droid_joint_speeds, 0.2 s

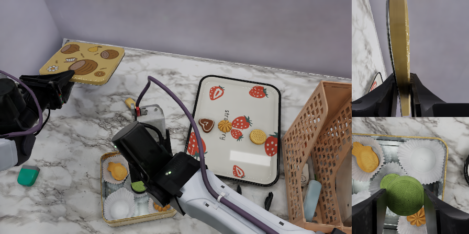R joints 58 116 94 -28 20 27, 306 109 120, 60 34 -73, 43 -90 -7, 44. L joints 15 94 45 38 15 -88, 471 358 190, 98 1 -20, 20 1 98, 12. Camera 49 -7 752, 53 10 -84, 19 -98 0

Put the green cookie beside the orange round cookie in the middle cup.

[0.12, 0.18, 0.07, 0.02, 0.00, -0.01, 0.61, 0.00, 0.00, 0.00, 0.00, 0.00, 0.00, 1.00]
